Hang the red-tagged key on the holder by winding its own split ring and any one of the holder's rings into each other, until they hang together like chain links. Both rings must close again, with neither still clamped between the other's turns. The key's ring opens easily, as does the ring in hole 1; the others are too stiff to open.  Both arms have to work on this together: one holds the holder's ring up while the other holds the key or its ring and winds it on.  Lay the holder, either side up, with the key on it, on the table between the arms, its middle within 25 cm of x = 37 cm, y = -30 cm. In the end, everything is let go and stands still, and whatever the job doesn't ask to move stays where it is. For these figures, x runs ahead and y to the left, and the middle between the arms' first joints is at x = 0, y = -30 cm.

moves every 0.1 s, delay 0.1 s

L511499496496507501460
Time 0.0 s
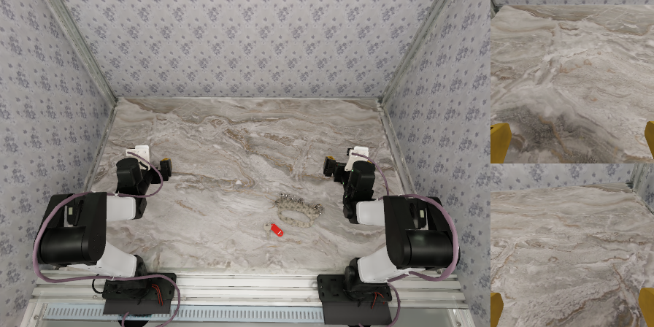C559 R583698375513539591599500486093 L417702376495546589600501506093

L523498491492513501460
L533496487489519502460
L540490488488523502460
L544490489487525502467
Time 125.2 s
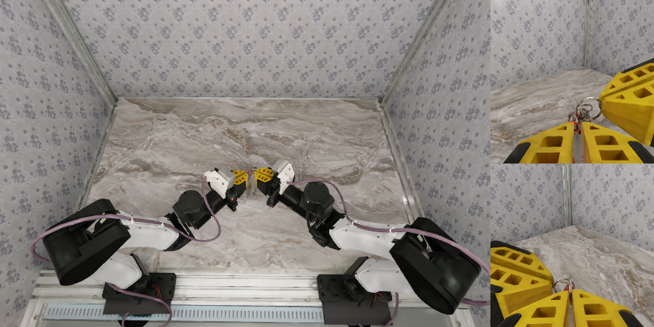C559 R505669346423504563563502577002 L500672347570499571571494430003

R506499494 L502499508
R505499494 L502498508
R505499494 L502498508503499501498
R505498494 L501498508503499501498
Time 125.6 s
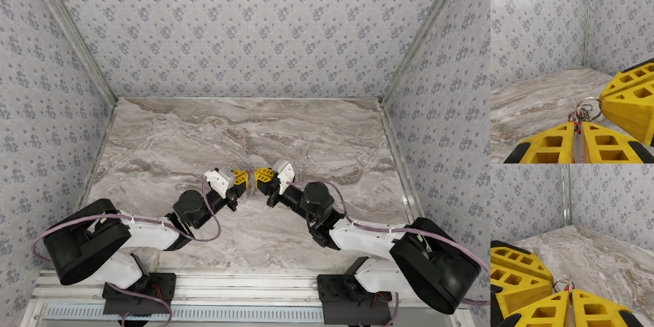C559 R505669346423504564564502577002 L500672347570499571571494430003

R505498494 L501498508503499501498
R505499494 L501498508503499501498
R505499494 L501498508503499501498
R505499494 L501498508503499501498
R505499494 L501498508503499501498
R505499494 L501498508503499501498
R503499497501500500499 L499499504502500500514
R500500500 L497500500500500499513
L492501495500499499509
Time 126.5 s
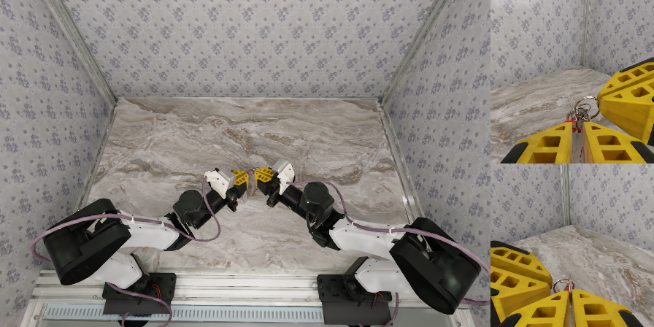C559 R506669347425504566566502575002 L500672346572499570569494428010

R491499491500494500499 L483499494501496499500
R488500486500487500499 L481494499502500498514
R488500485500482500499 L482489506503504497514
R487502483500478500499 L486490512503509498508
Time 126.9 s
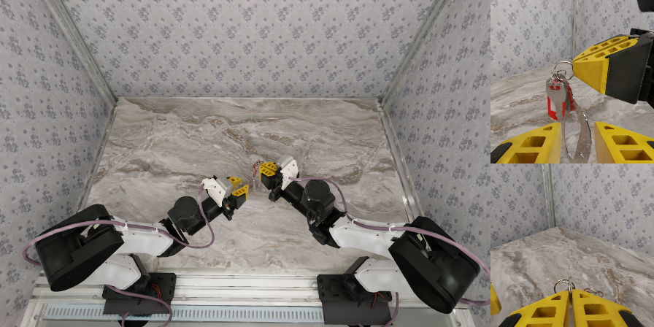C559 R509669351430503572572502570002 L499674340577501564564494424024

R482503479500474500499 L488493515503511499500
R479502475500471500499 L492493513503513499500
R478500473501470501499 L496493511503515499500
R479498472501470501499 L498492513504515499500
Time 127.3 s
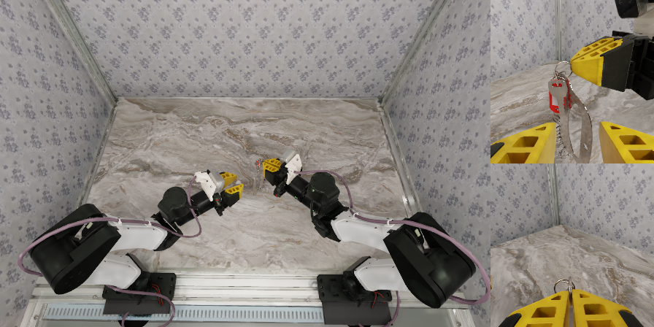C559 R511670354425504566566502575002 L496674342585501553553494415028

R479499471501470501499 L499490515504515498500
R480499471501470501499 L499487517505515498500
R481500471501470500499 L498486517506515497500
R482501471501470500499 L498486517506515497500
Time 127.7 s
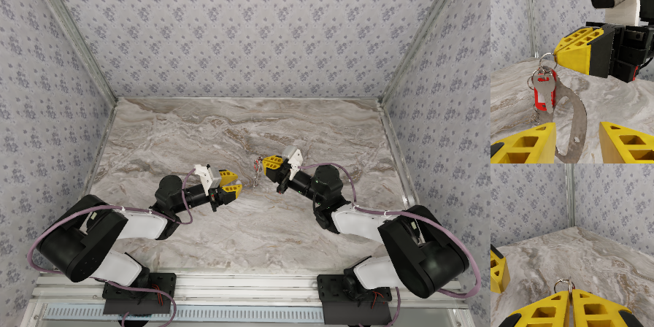C559 R510669355417503556556503583002 L496675342593503535536493407028

R483501470501470500499 L498487517506515498500
R483502470500470500499 L497487518506514498500
R484503469500470500499 L496488519506514498500
R484503469500470500499 L496493519505514499500
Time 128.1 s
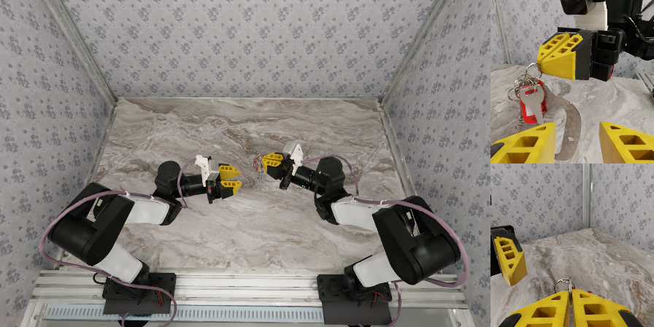C559 R510668356411502545545502589002 L497673343599501516516495401028

R485504468500470500499 L495495519504513499500
R486505468499470499499 L496496520504513499500
R487505469499470499499 L495496521504513500500
R488506469498474499499 L495497520504507500500
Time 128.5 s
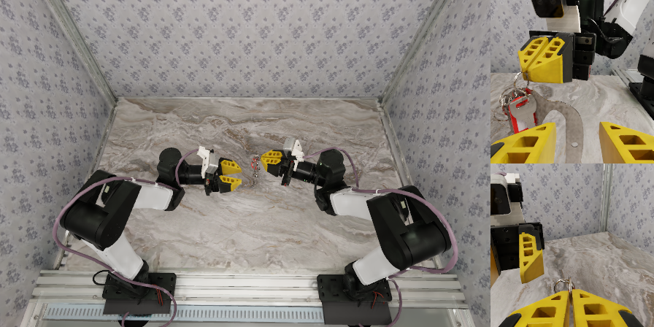C559 R509667356405500532532501595002 L497672344600500496496497400028

R489508468497478499499 L494498518
R490509467497481499499 L493503518500497500500
R491508469496483499499 L494504521499494500500
R491509471496485498499 L494504523500492500500
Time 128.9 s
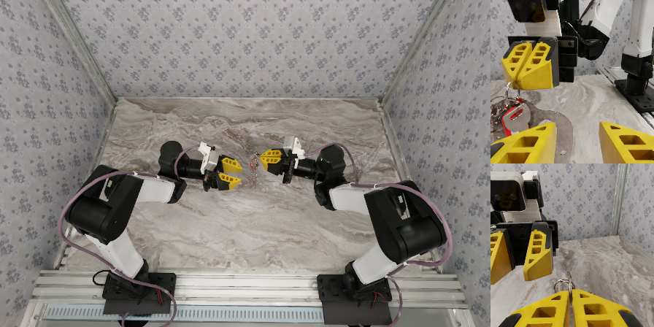C559 R508667356403499525525499597002 L497671344599500486486499401028

R491510472495485498499 L495502521500493499500
R492510474496487498499 L498499515501494499500
R494510478496489498499 L500499510501496499500
R496509482496491498499 L500497506501496499500
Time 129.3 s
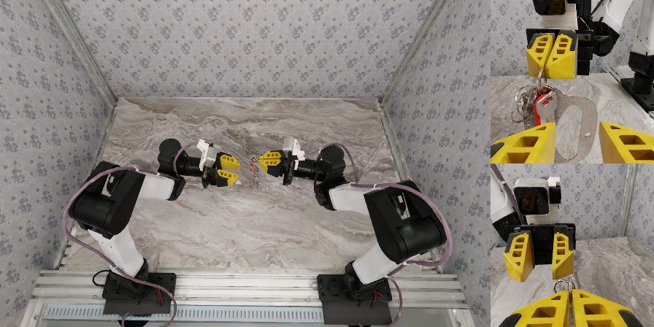C559 R507667353402499519519499598002 L496672348599500489489498401028

R497509486496493498499 L500497504501497499500
R499508491496496499499 L500498503
R500505495498498499499
R500502498
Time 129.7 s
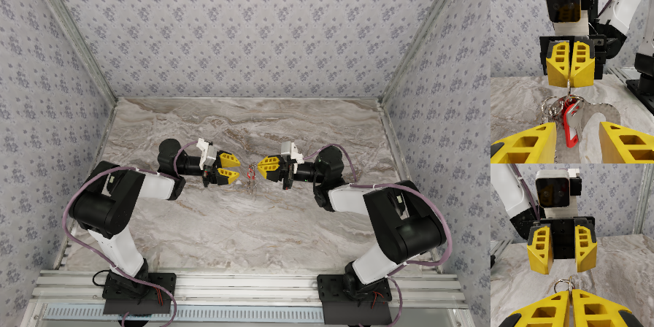C559 R506668349401501512512502599002 L496672349600500492492499400028

hold
R500499502
R500498502
R500498502
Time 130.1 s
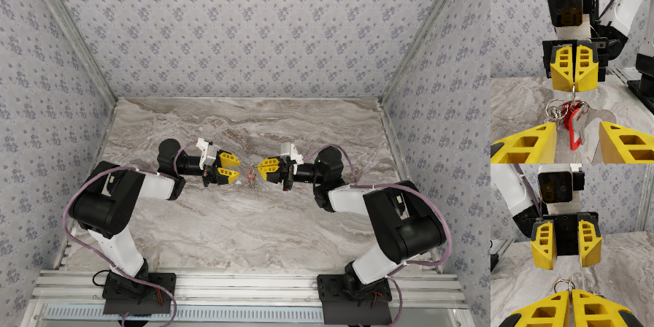C559 R506669349401502511511503599002 L496671349600499492492499400028

R500498502
R500498502
R500498501
R500498501
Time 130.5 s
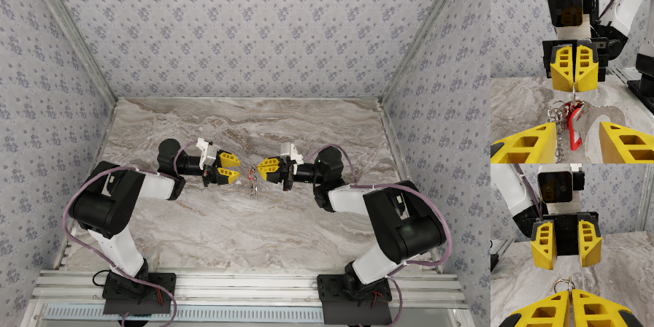C559 R506669349401502511511503599002 L496671349600499492492499400028

hold
hold
hold
hold
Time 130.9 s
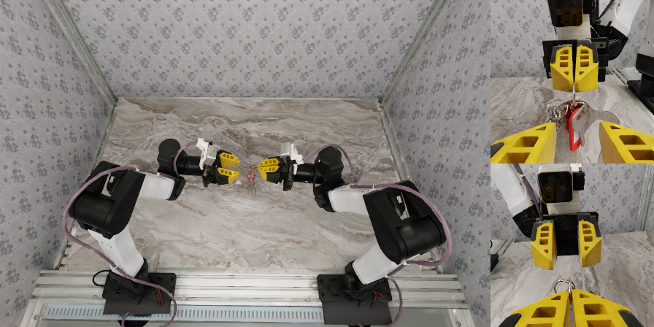C559 R506669349401502511511503599002 L496671349600499492492499400028

hold
hold
hold
hold
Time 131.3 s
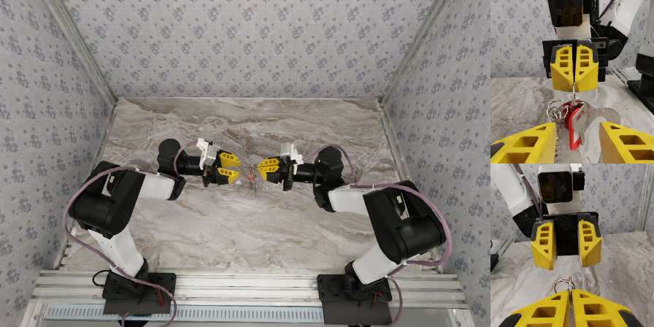C559 R506669349401502511511503599002 L496671349600499492492499400028

hold
hold
hold
hold
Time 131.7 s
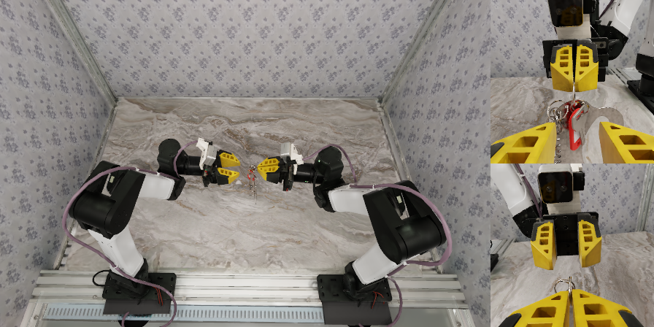C559 R506669349401502511511503599002 L496672349600499492492499400028

hold
hold
hold
hold
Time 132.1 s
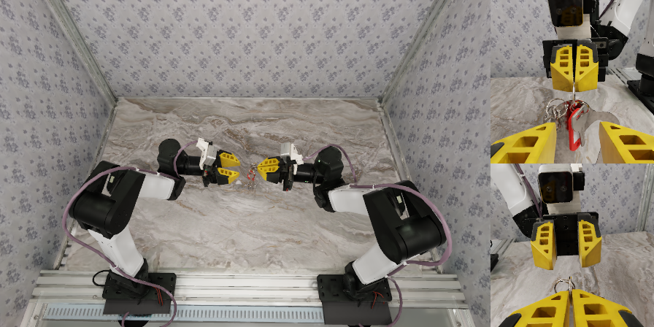C559 R506669349401502511511503599002 L496672349600499492492499400028

hold
hold
hold
hold
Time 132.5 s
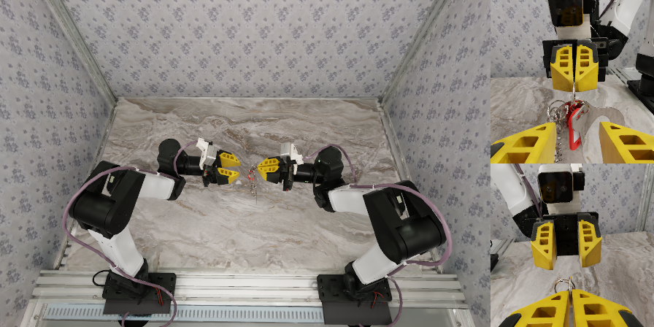C559 R506669349401502511511503599002 L496672349600499492492499400028

hold
hold
hold
hold
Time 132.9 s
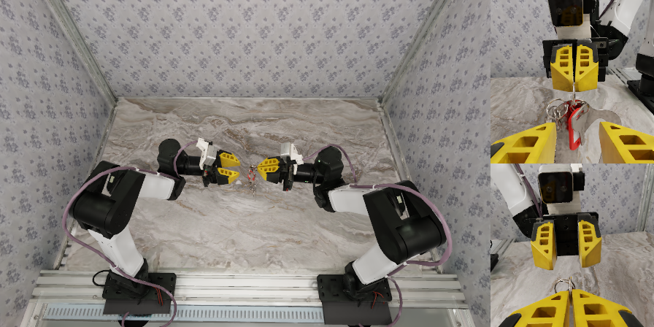C559 R506669349401501511511503599002 L496672349600499492492499400028

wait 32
R500500500500499501499 L502500499494501500500
R500501500500497501499 L504501499488501500500
R500501501500495502499 L506501499483501500500
R500502501499494502499 L508499498482501499500
